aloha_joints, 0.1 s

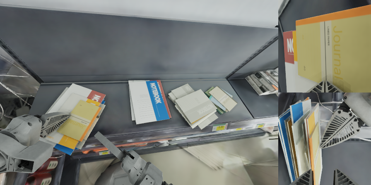R joints -67 -40 -44 -119 -74 -8 -7, 426 98 97, 71 69 -9, 6 6 100, 28. L joints 73 63 -6 -127 33 0 -44, 529 232 83, 63 -33 -70, -60 36 -71, 0. Base. Camera 344 27 531, 51 -19 -84, -16 -98 13
[1.282, 1.094, -0.097, -2.208, 0.583, 0.006, -0.774, 0.00, -1.172, -0.699, -0.766, -2.074, -1.298, -0.140, -0.124, 0.24, 0.000, 0.000, 0.000]

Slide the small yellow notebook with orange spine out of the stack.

[1.284, 1.093, -0.099, -2.223, 0.581, 0.015, -0.786, 0.00, -1.172, -0.699, -0.766, -2.074, -1.298, -0.140, -0.124, 0.23, 0.000, 0.000, 0.000]
